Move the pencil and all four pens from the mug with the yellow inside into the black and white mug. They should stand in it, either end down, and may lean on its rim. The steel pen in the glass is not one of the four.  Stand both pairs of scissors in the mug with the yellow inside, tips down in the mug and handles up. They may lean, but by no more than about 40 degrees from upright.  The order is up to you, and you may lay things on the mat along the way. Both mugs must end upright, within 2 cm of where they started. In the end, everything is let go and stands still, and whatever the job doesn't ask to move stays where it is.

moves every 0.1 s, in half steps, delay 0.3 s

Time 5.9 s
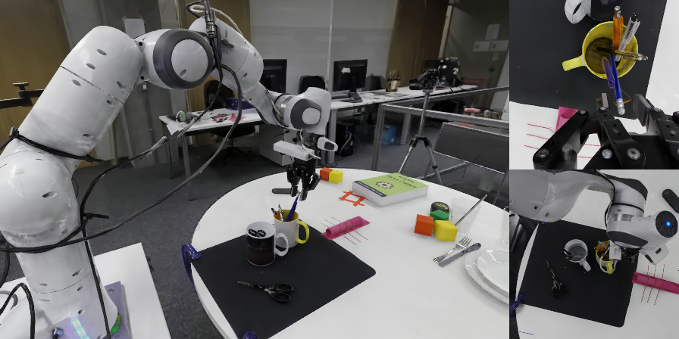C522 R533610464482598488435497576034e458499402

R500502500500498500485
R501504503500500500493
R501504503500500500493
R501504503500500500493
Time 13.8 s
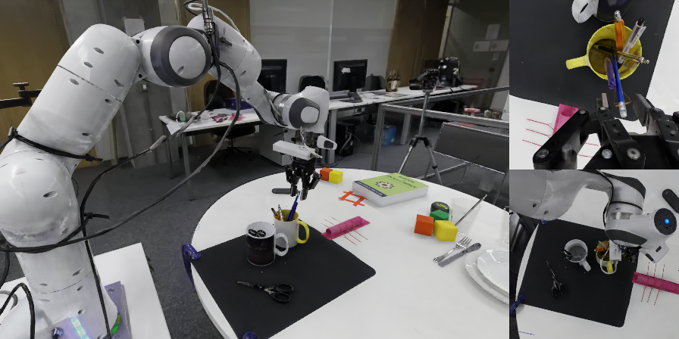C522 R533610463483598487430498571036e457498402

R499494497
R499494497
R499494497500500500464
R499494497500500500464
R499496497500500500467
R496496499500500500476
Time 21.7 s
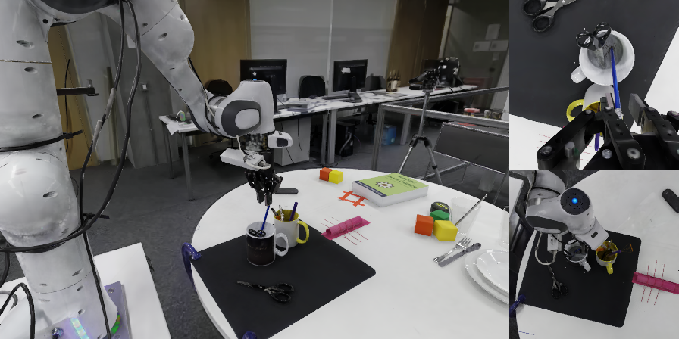C522 R506602441505600500428504569026e426470380

hold
hold
hold
hold
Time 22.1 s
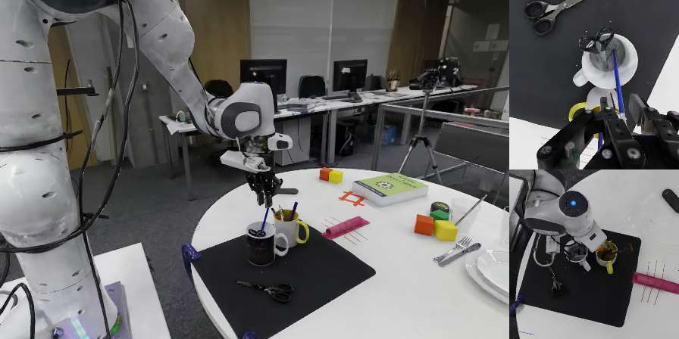C522 R506603439505600500428504570026e426470380

hold
hold
hold
R500470500
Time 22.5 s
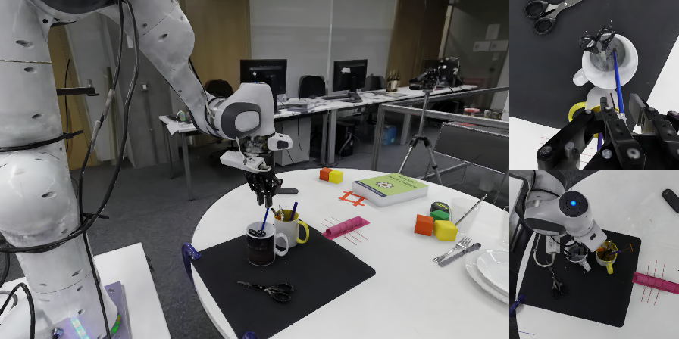C522 R506603439505600500428504569026e426470380

R501444503
R517442512501502503510
R532448524500504506510
R549476536501506509507
R564506547502508511500
R572530556501508515500
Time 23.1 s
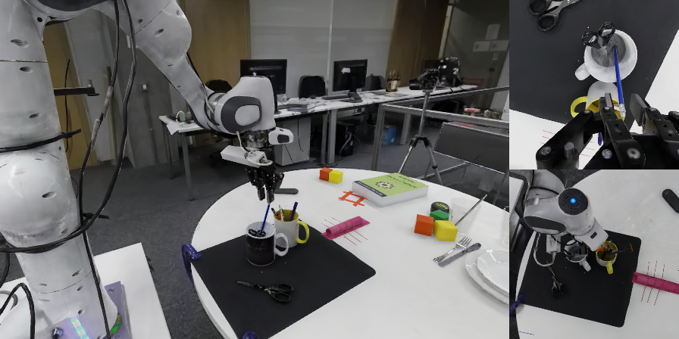C522 R507598440506600500428504569032e425469379

R575544560501508515500
R570546560501508515500
R561542555501506515500
R549532549502506513500
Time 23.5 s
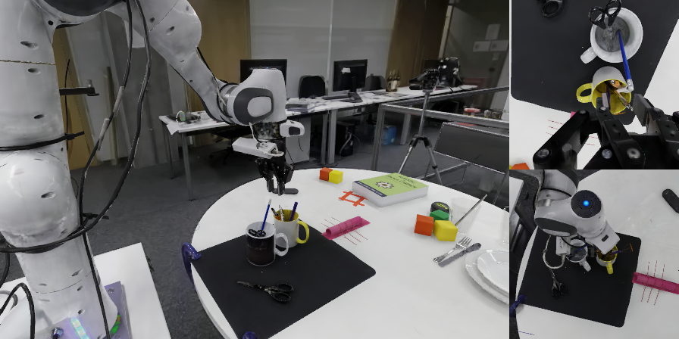C522 R516596444505600501429503571035e430471382

R537522540502506511500
R528516535502504511500
R521512531502504511500
R517510529502504511500
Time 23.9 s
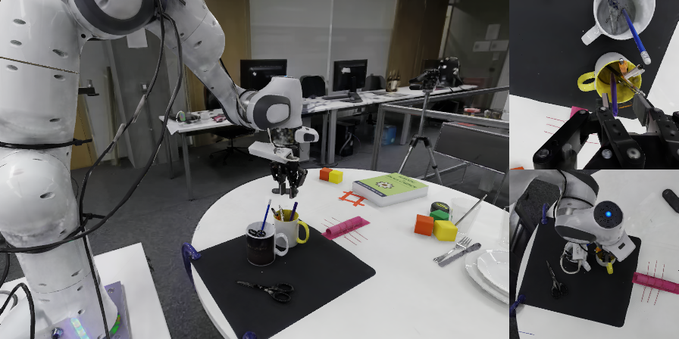C522 R524601450502600501431501572035e439477388

R516510527503504510500
R514512526503504510500
R512512525503504510500
R511510525501502509500
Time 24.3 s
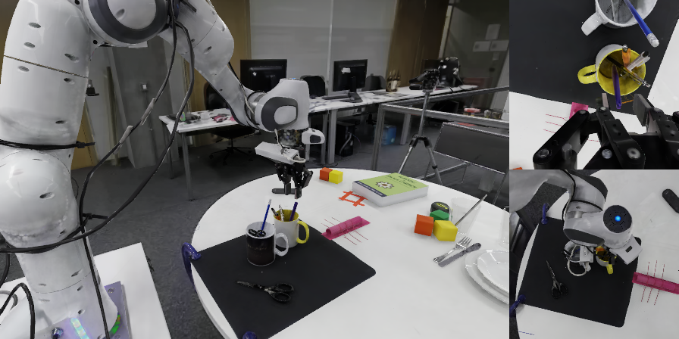C522 R528603453501600501432500573035e443480390

R505508521501502509500
R502506518501502509500
R499504516501502509500
R497504516501502509500
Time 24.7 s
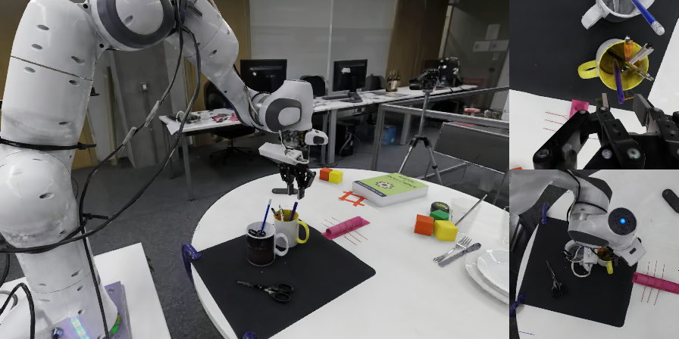C522 R530604454500600501432499574035e445482391

R495504513501502509500
R495504513502502507500
R497504514502502507500
R499502510
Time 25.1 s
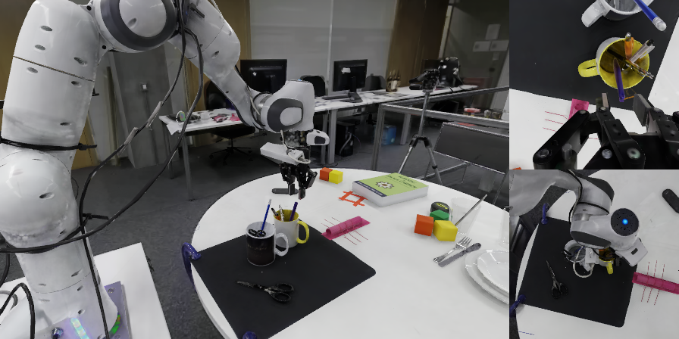C522 R531604455499600501432499574035e446483392

R497502508
R498500506
hold
hold
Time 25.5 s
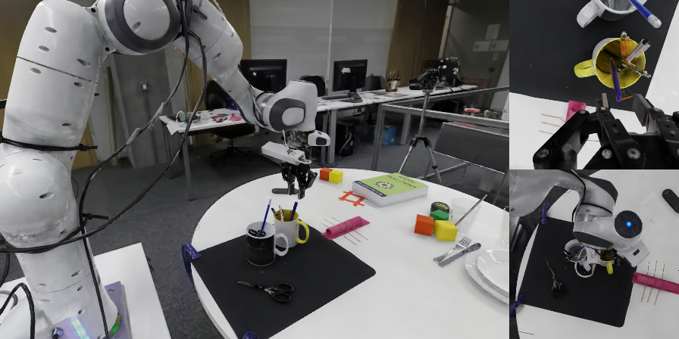C522 R531604456496600502433496574035e447484393

hold
hold
hold
hold
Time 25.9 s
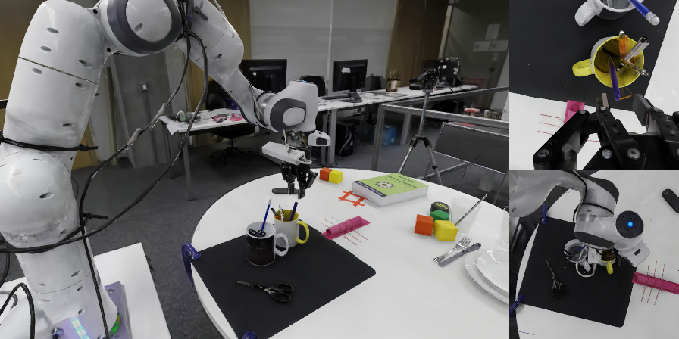C522 R531605456496600502433496574035e448484393

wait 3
R501520503
R504540506
R504556506
R506566508
R508560507
R508550507
R506534506
R505520504
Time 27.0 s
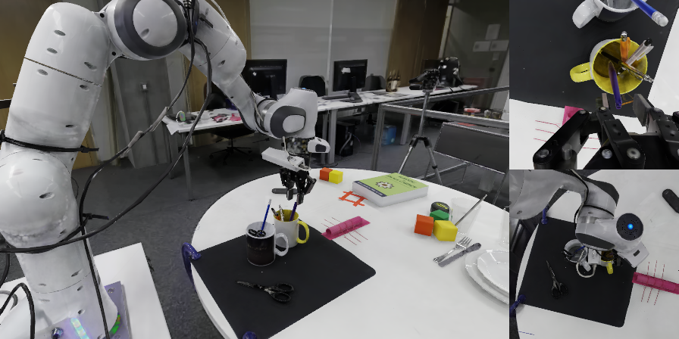C522 R530611456494600501433496574035e449486394

R505510504
R505506504
R505506504
R505506504
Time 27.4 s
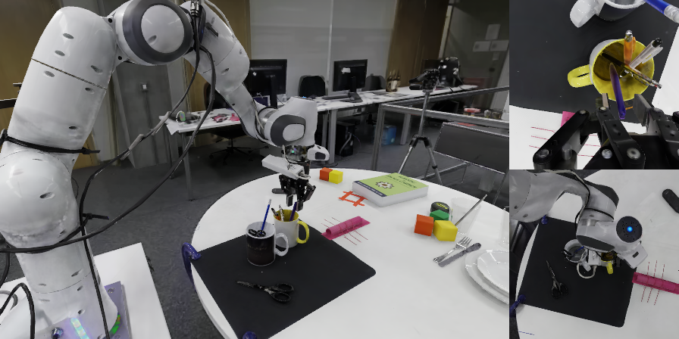C522 R530615456494600501433496574035e451488395

R504506501
R500506500
R498504499501500498464
R498502499500500500464
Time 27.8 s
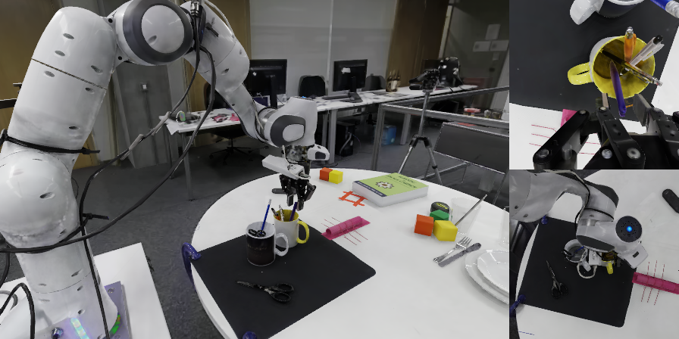C522 R530615457495600502433496574035e451488396

R499500497500500500467
R501498498500500500477
R501498498500500500486
R501498498500500500490
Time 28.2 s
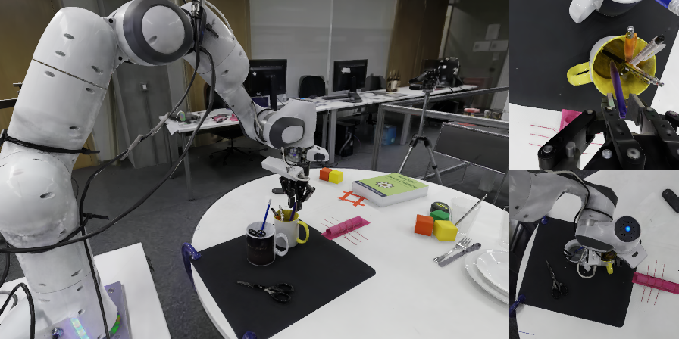C522 R530616457496600502433496574019e451488396

R501498498500500500490
R501498498500500500490
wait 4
R499480497
R497462497
R501434498
R503412499
R502390501
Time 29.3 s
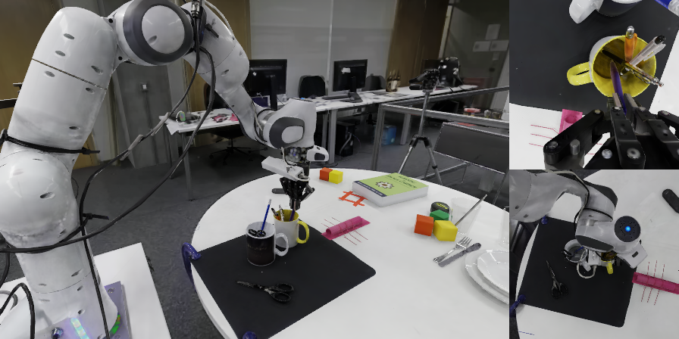C522 R530616457496600502433496574010e451488395

R501378503495500502490
R496374501486498504490
R487376500478496503490
R484394499474496502490
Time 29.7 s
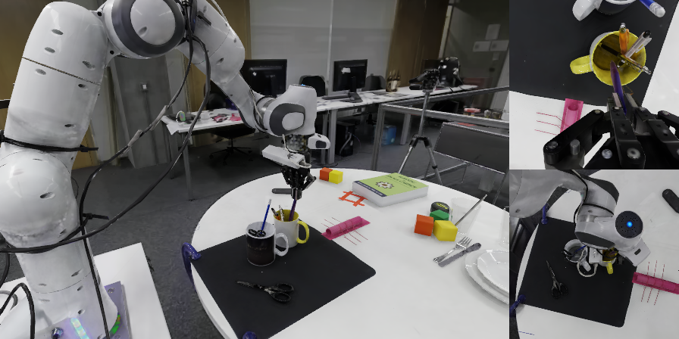C522 R532603458497600503433496574010e447484393

R485412499475498500490
R492446497479500499490
R501472492485502499490
R506490489488502498490
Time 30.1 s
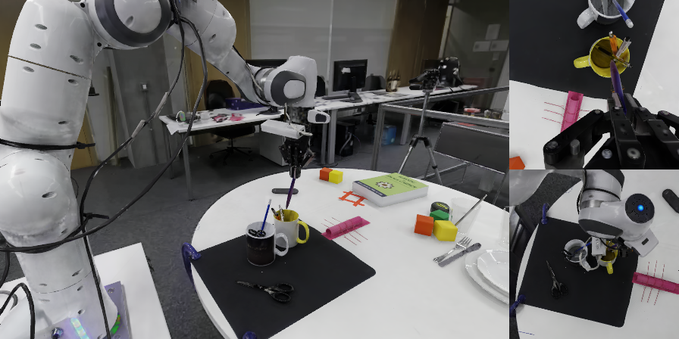C522 R529587459495600497431499572010e443481392

R507496486490502499490
R508496488490502499490
R505496491492502499490
R506496496494502498490
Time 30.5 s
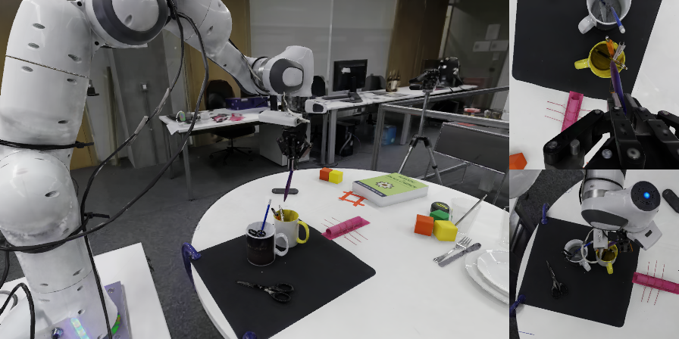C522 R528583460495600493430502572010e442480392

R506498500
R504502501
R504504501
R502504501
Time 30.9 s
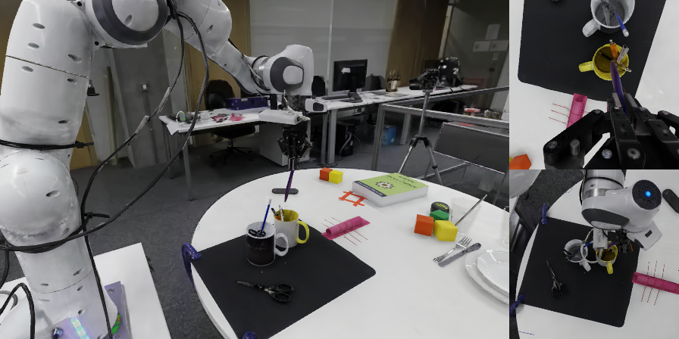C522 R528582458496599490431504572010e442480392

hold
hold
hold
hold
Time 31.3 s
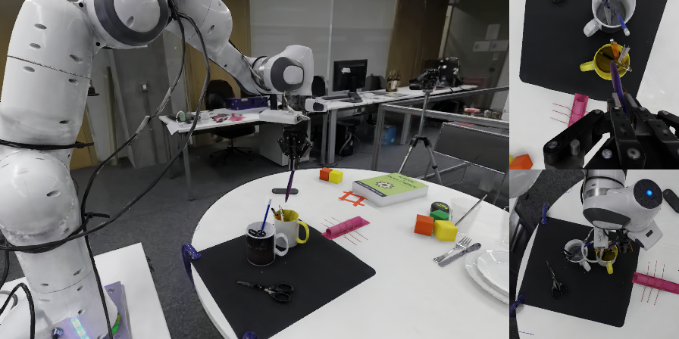C522 R529582458496599489431505572010e442481393

R481468493498494499490
R465438486499488497490
R439406475498482495490
R416382462499474496490
R396400452500470494490
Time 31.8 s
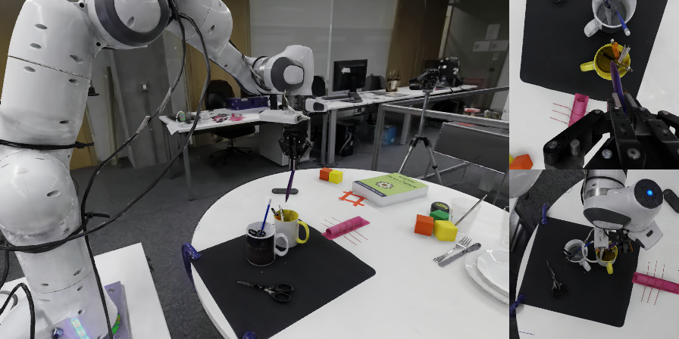C522 R529582458496599488431506572010e441480392

R387430442498468493490
R391488441498470495490
R399536444498472495490
R419560453499476496490
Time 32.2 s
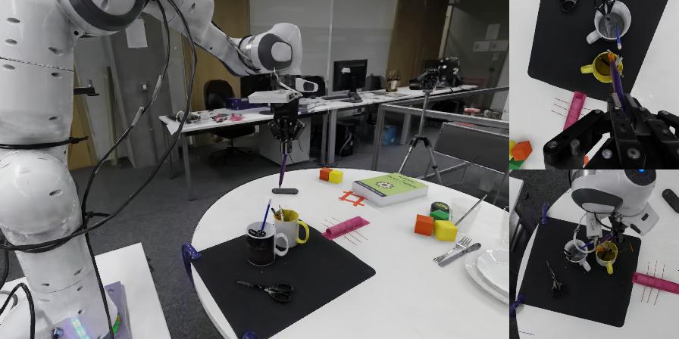C522 R521567456500599487425509565010e433474387

R431578459502478494490
R438584464502478494490
R442584465502478494490
R450586466502480494490
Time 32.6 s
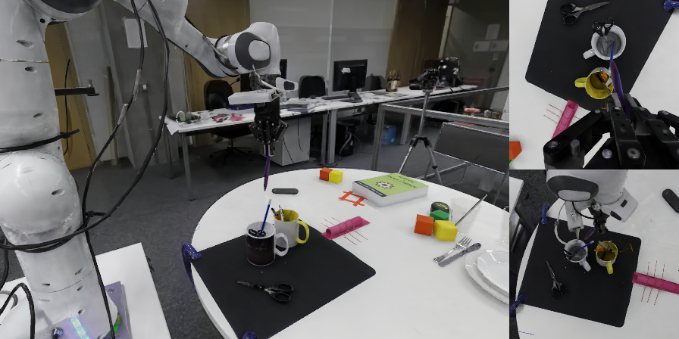C522 R509569451503599485418511557010e423469381

R457586466504484495490
R467564472503488497490
R476566471505492498490
R487572470505494498490
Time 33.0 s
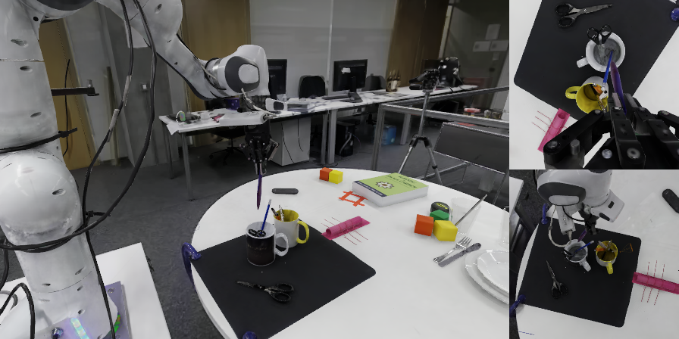C522 R503583447506599484415513551010e421469380

R494560475505494498490
R498570470
R500574468
R501562473
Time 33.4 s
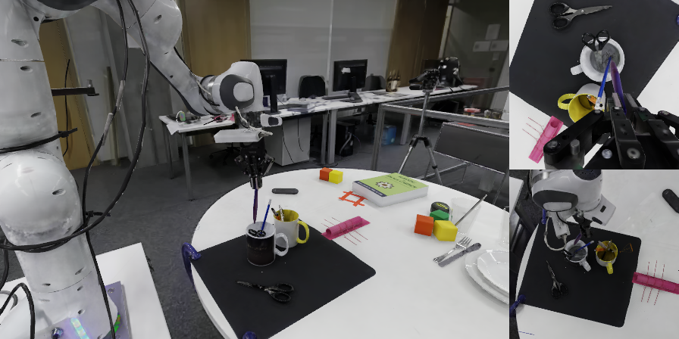C522 R500592444507599485413513548010e422469380

R499560472
R500556477
R500552477
R499546478
